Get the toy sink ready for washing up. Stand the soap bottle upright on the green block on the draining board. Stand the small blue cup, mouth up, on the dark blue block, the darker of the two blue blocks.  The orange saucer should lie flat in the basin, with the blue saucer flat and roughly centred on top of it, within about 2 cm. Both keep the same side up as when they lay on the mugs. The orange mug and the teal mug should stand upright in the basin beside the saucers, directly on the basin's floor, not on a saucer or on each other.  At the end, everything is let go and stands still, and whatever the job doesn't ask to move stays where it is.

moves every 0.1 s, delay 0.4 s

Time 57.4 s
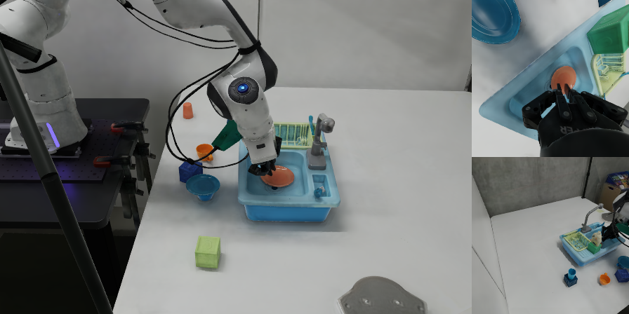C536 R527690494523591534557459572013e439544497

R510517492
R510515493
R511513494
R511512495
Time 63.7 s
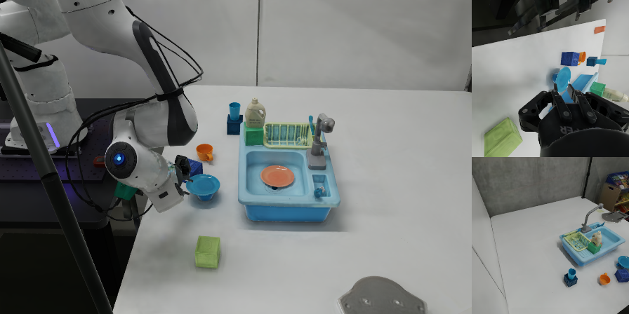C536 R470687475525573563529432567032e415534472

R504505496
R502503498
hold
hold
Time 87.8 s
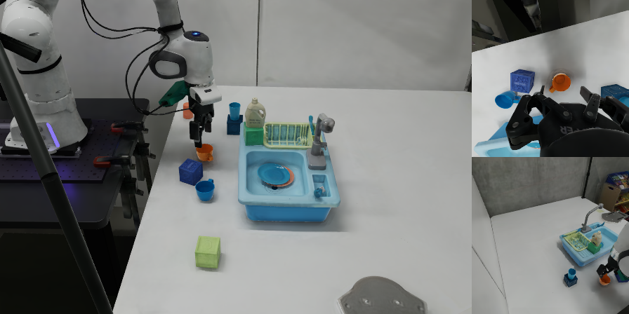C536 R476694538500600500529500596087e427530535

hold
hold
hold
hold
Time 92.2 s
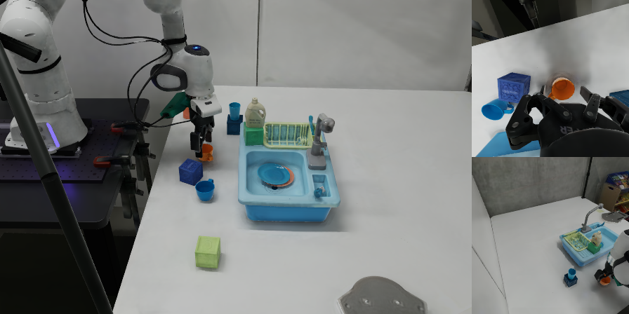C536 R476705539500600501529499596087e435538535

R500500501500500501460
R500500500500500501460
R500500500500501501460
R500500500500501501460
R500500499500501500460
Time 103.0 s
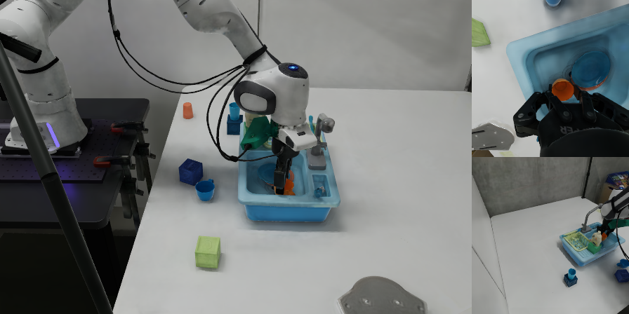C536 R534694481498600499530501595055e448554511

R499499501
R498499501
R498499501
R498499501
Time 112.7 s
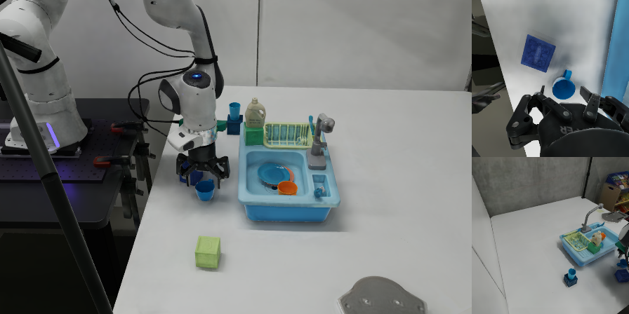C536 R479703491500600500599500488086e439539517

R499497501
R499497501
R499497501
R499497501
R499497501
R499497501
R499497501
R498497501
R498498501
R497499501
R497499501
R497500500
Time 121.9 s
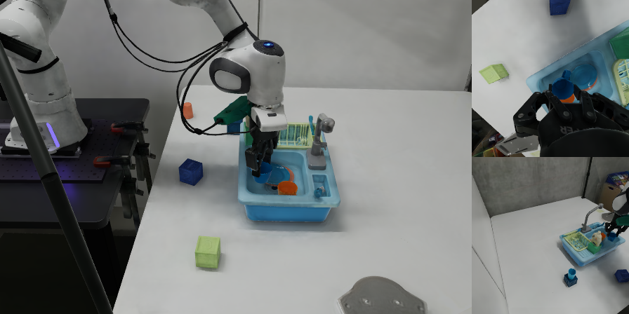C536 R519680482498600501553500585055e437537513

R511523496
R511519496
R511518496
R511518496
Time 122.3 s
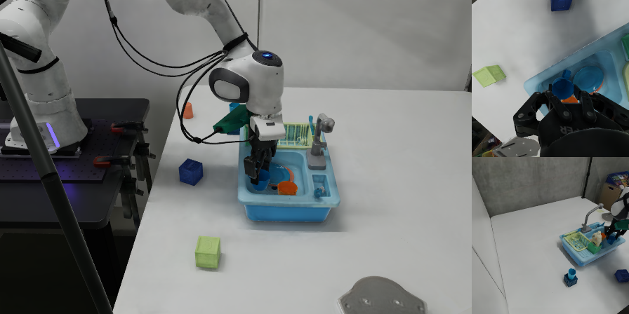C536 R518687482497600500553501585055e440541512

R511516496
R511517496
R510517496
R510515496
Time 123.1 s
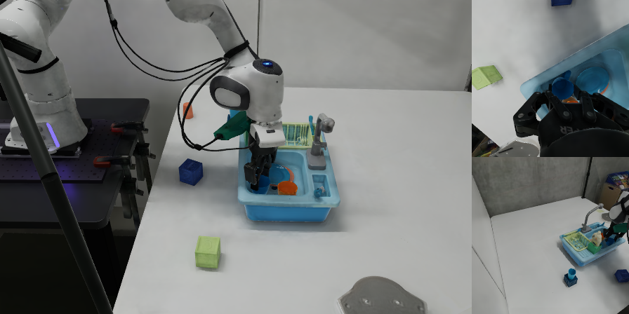C536 R518691482497600500553501585055e442544511

R510510496
R508510497
R506508498
R503504499
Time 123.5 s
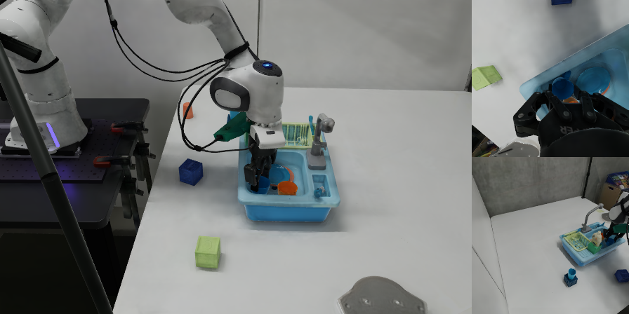C536 R519692482498600500554501584055e442545511

hold
hold
hold
hold
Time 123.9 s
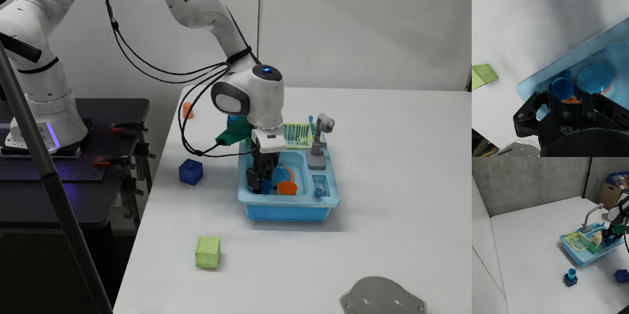C536 R521695481500600500554500584055e444547511

R499500500500499501514
R499499500500499501510
R499498500500500501510
R499496500
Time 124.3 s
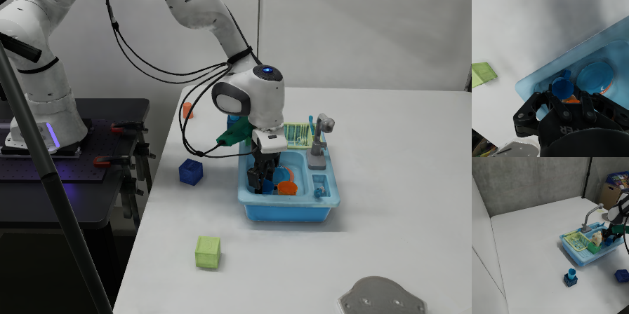C536 R521695481500600500554500584055e444547511

R500483500
R500471500
R501451502
R500434504
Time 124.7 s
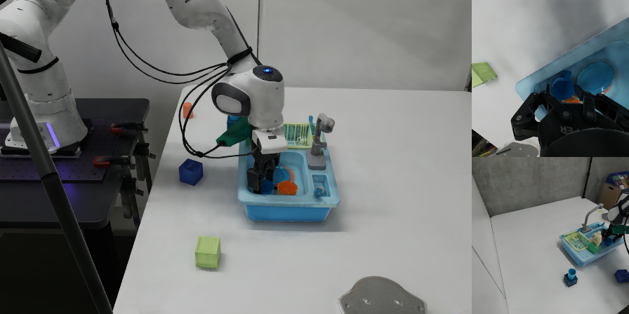C536 R521695481500600500553500585065e444547511

R497421507
R495415509
R491415510499501503500
R488418511499501503500
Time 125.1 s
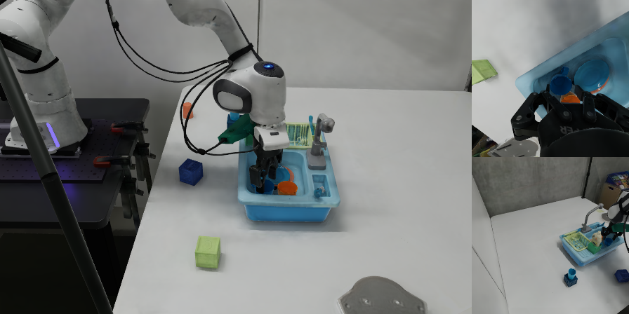C536 R523692481502600500553499585065e443546511

R486431510499502504500
R485443509499502504500
R483463506498502504500
R483479503498502504500
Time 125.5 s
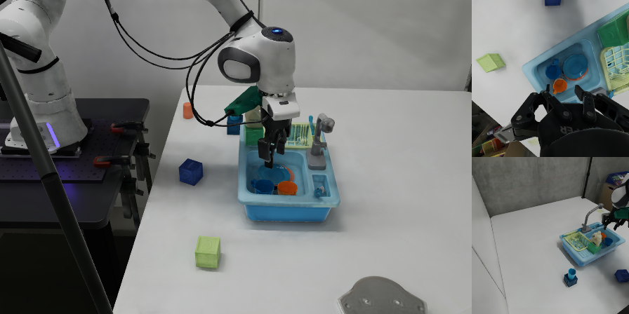C536 R528669483503600502552497585065e435535513

R482490501498503504500
R482494500498503504500
R483494499498502504500
R484493499498502504500
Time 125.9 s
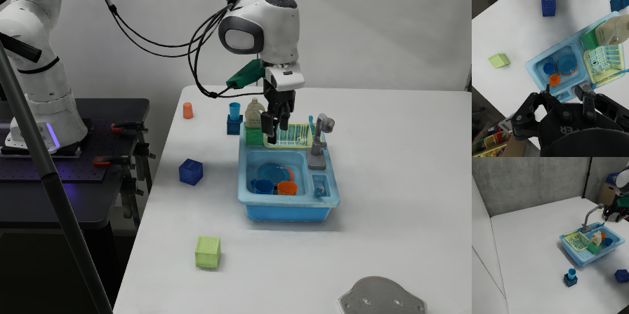C536 R529654485503600502551496586065e429528514

R487492500498502503500
R490492501
R494494501
R497497501
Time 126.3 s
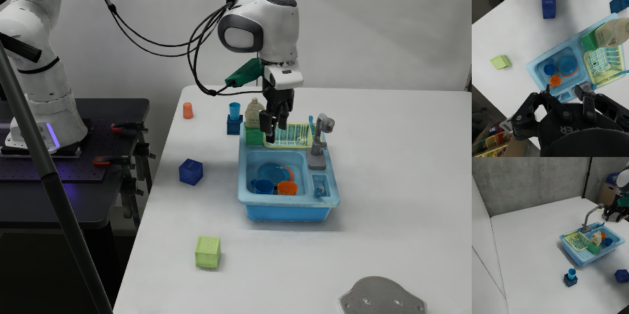C536 R528654485502600502552498585065e428528514

hold
R501502499
R502503499
R502502499
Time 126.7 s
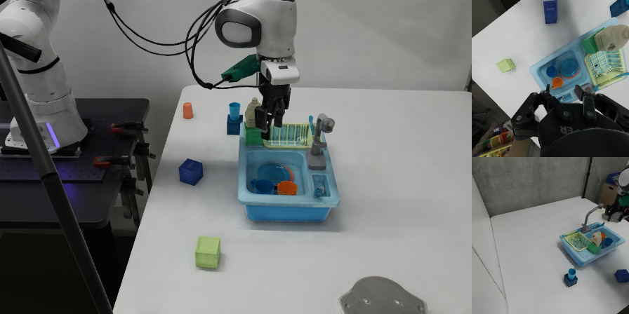C536 R525652486500600500554500584065e426526515

R503502499
R503502499
R503502499
R503502499
R503502499
R503502499
R503502499
R503502499
R503501499
R504500499
R504500499
R503500499
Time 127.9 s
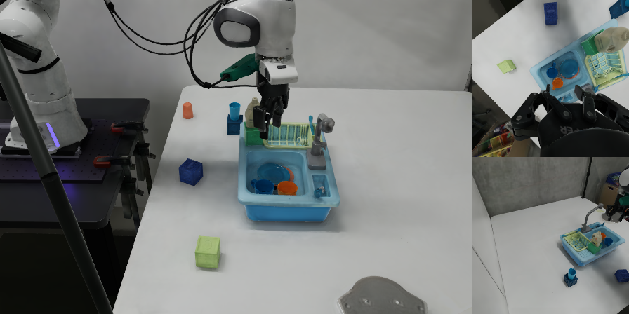C536 R524652486499600500554500584065e425526515

hold
hold
hold
hold
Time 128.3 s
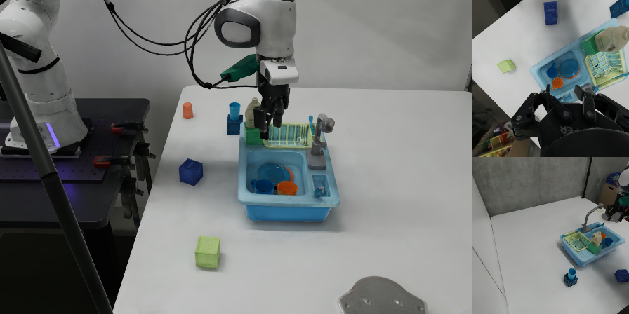C536 R525652486499600500554500584065e426526515

hold
hold
hold
hold
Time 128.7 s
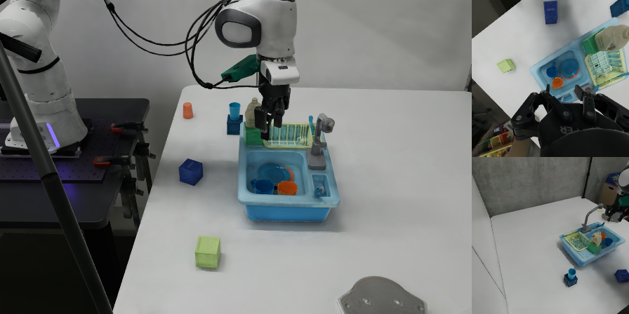C536 R525652485500600500554500584065e426526515

hold
hold
hold
hold
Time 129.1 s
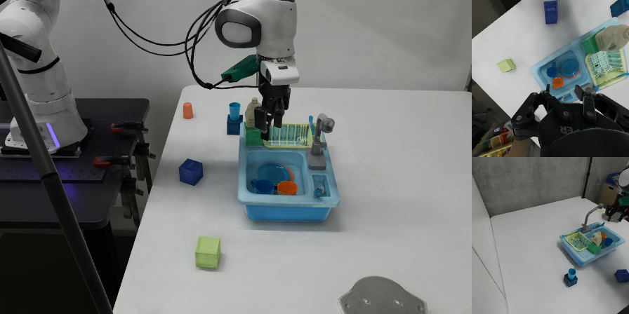C536 R525652485500600500554500584065e426526515

hold
hold
hold
hold
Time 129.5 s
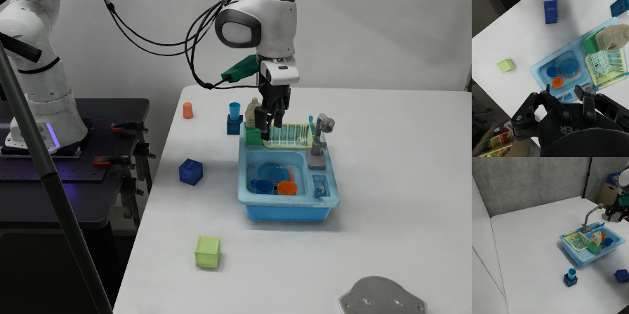C536 R525652485500600500554500584065e426526515

done
